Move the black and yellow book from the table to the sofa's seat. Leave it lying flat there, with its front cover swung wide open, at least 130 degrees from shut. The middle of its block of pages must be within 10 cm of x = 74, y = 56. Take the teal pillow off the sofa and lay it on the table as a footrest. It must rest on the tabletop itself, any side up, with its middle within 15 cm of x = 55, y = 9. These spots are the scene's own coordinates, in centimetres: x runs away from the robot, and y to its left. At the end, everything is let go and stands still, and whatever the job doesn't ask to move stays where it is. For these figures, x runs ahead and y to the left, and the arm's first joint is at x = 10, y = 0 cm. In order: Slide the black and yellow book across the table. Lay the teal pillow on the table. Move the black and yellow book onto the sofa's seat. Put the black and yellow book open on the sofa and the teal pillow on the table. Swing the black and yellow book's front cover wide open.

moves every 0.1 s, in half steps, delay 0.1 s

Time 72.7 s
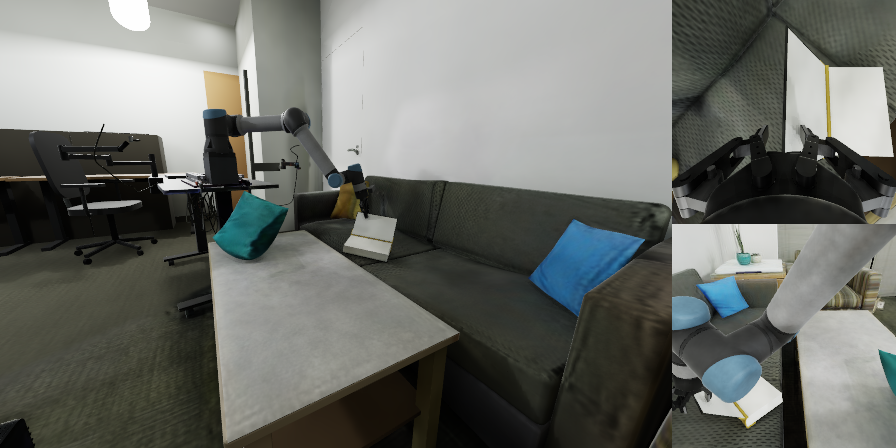C514 R548576611528596505470513406050

R495520509
R493520507496500502500
R493518507
R493518507
R493518507
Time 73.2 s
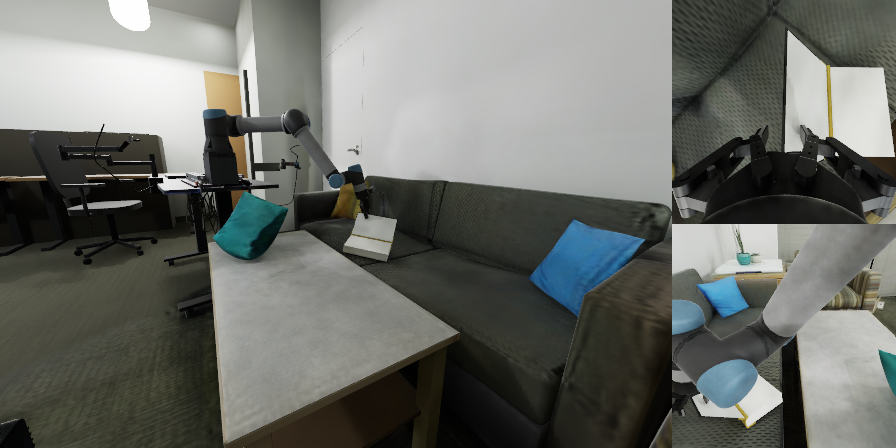C514 R548577612528596503470511405050

R493518507496500502500
R493518507
R493518507
R493520507496500502500
R493520507
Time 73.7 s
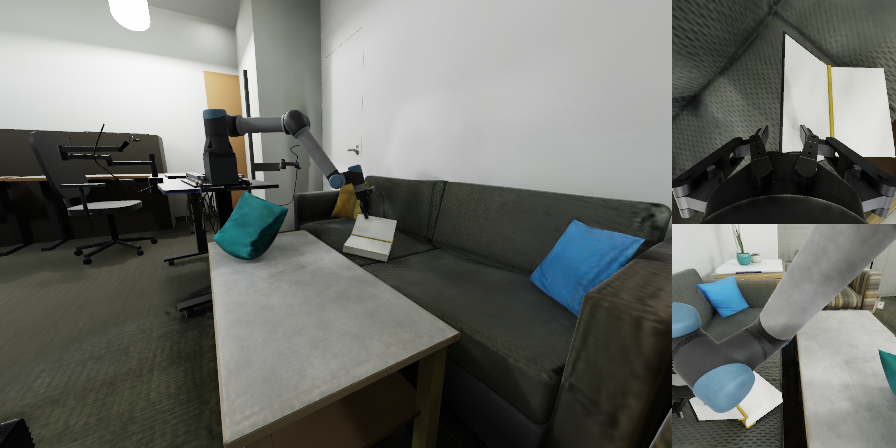C514 R549578613528596501470510405050

R493518505
R492516503
R492516503
R490514501
R492514501
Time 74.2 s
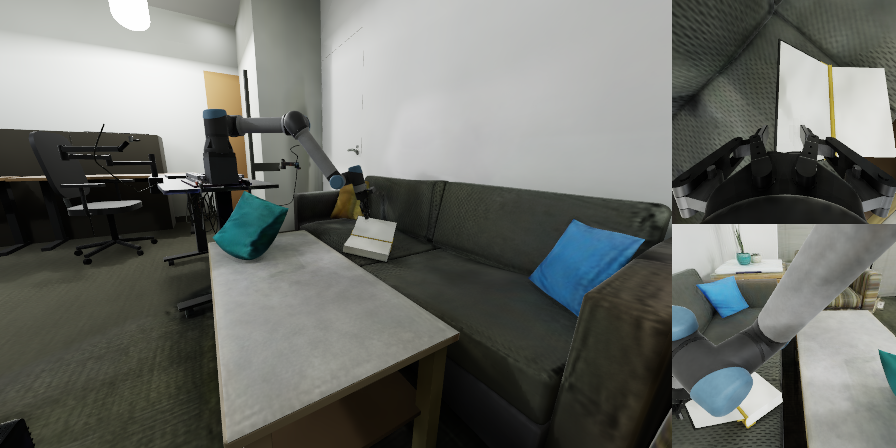C514 R549579614528596500470509405050

R492510501
R496506500
hold
hold
hold
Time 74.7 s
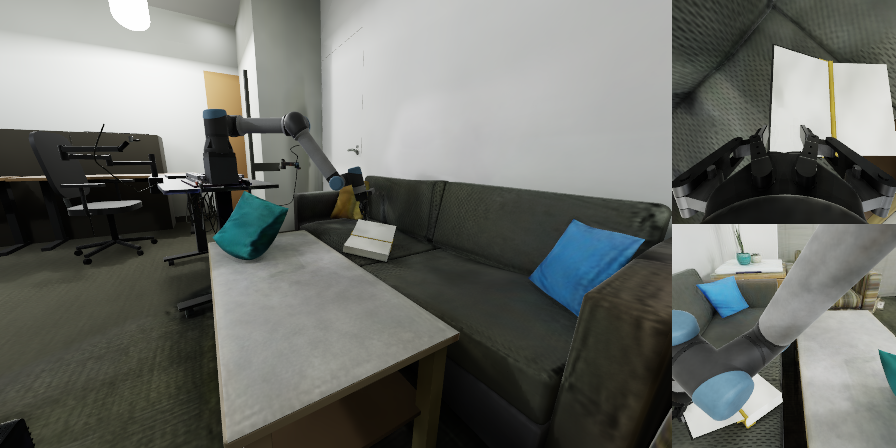C514 R547581614527596500470508405050

hold
hold
hold
hold
hold
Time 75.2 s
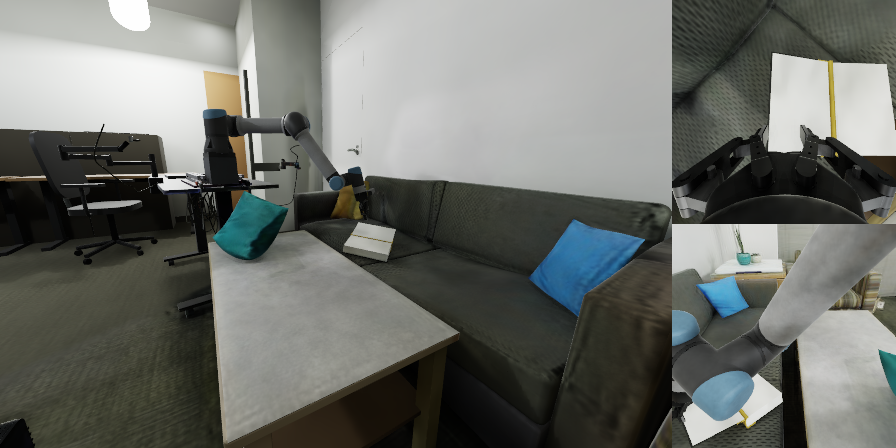C514 R547581614527596500470508405050

hold
hold
hold
hold
hold
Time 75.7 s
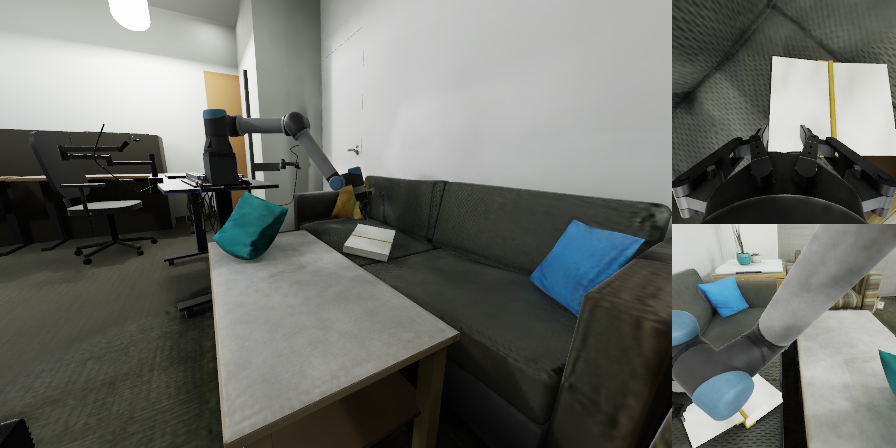C514 R547581614527596500470508405050

hold
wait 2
R502498500500500498535
R502498500500500498535
R502498500500500498535
R500498500500500500535
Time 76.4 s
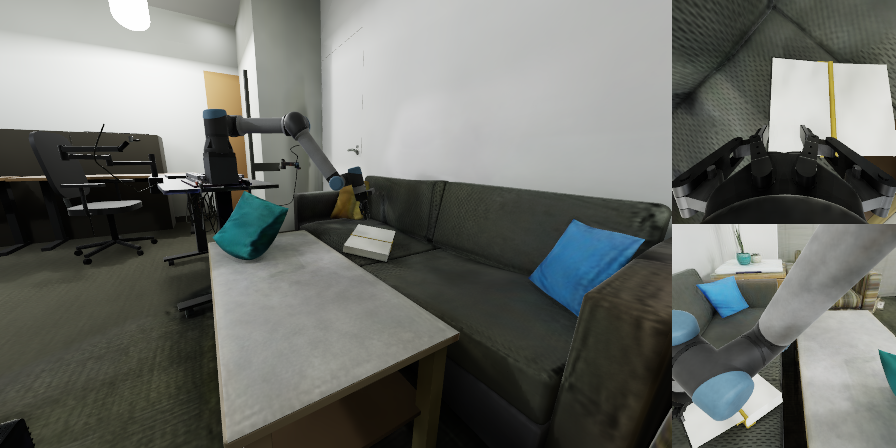C514 R548580614527596500470509405050

R498500500500500500525
R498500500500500500512
hold
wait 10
R500460504
R503420510
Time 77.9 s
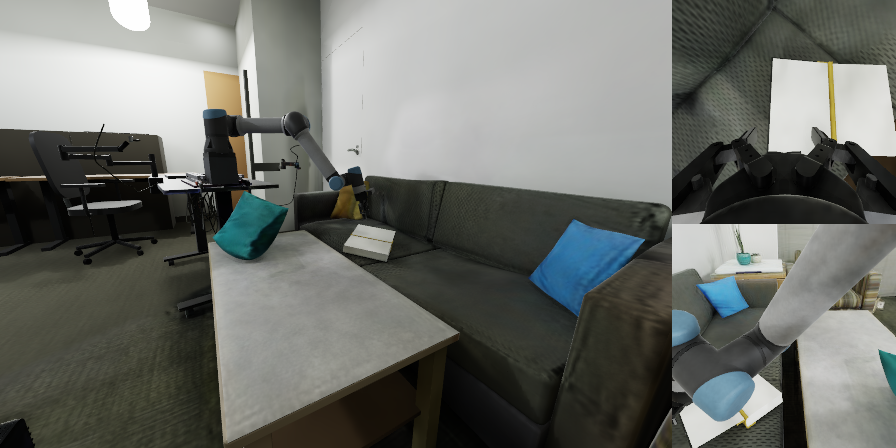C514 R548580614528596500470509405085

R489380507
R472352505
R458336503
R448328500
R443324498
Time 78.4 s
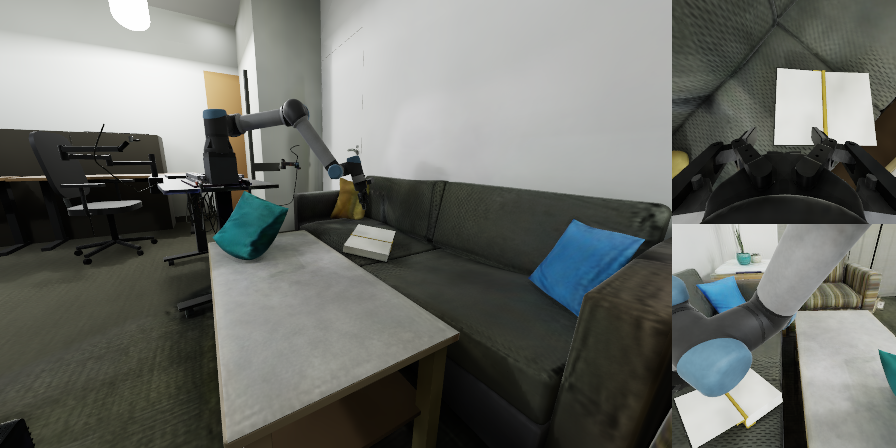C514 R546563615528596500470509405085

R453366497
R453366495
R465406496
R475436497
R486464498
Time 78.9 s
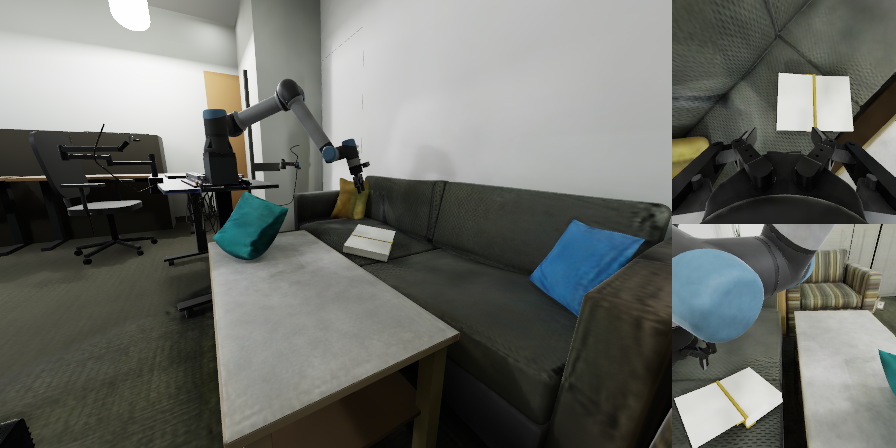C514 R539541615528596500470509405085

R492482497
R496492496
R498498498
hold
hold
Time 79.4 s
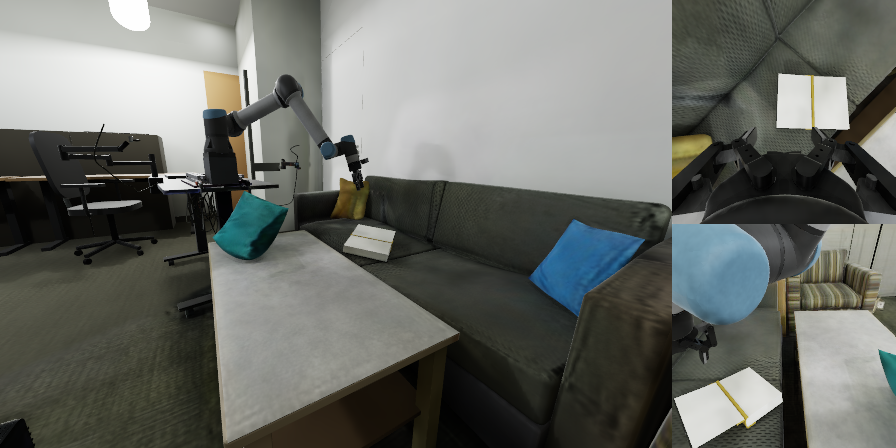C514 R537537615528596500470509405085

hold
hold
hold
hold
hold
R498504500
R498504500
R498504500
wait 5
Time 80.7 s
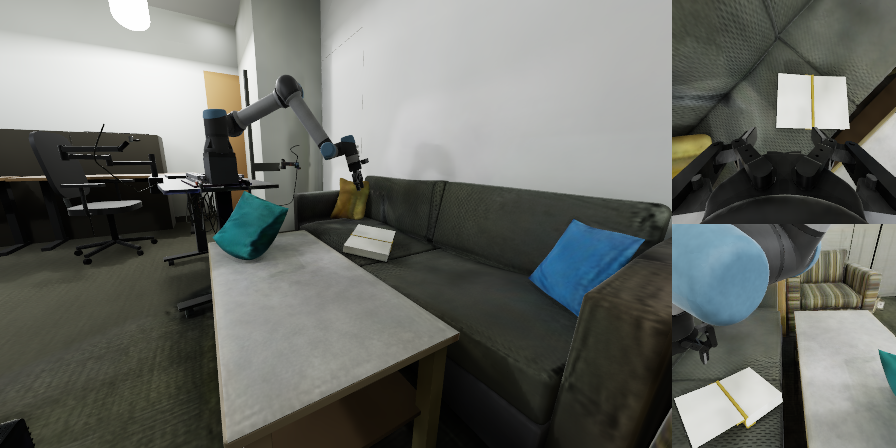C514 R537538615528596500470509405085

hold
hold
hold
hold
hold
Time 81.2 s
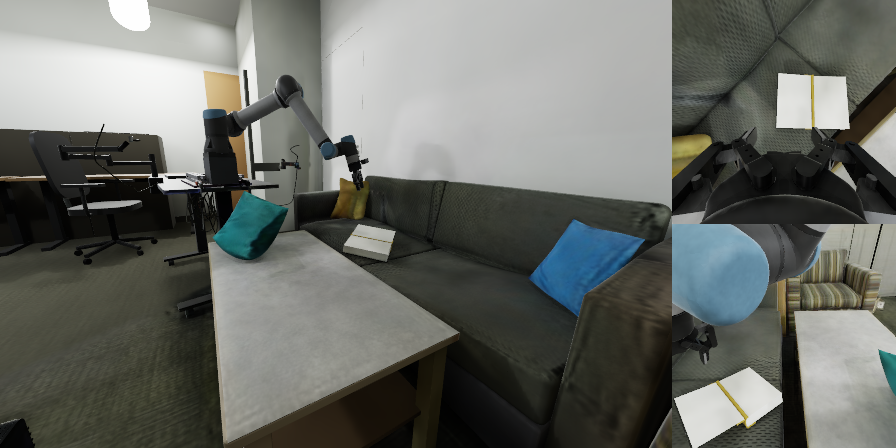C514 R537538615528596500470509405085

hold
hold
hold
hold
hold
